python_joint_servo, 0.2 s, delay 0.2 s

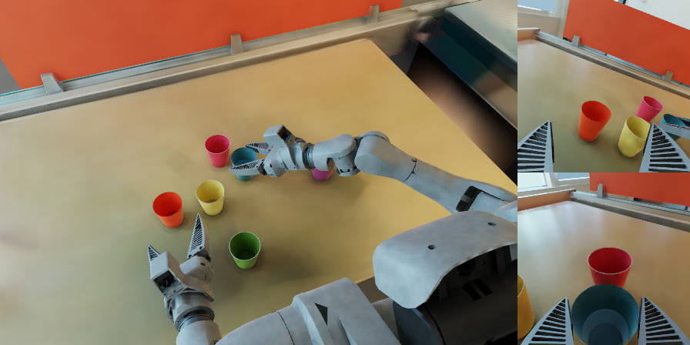R joints -51 -40 -37 -117 47 -46 -5, 589 35 76, 62 58 -53, 68 -73 0, 90. L joints 140 -18 -9 -166 -16 31 -11, 357 263 169, 93 1 -37, 13 -94 31, 119. Camera -57 209 903, 56 -20 -80, -34 -94 0
right.servo_j([-0.889, -0.692, -0.644, -2.043, 0.822, -0.800, -0.091])
right.gripper.move(0.090)
left.servo_j([2.449, -0.310, -0.160, -2.903, -0.288, 0.536, -0.197])
left.gripper.move(0.119)

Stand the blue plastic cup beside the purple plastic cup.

right.servo_j([-0.891, -0.695, -0.641, -2.048, 0.825, -0.802, -0.091])
right.gripper.move(0.049)
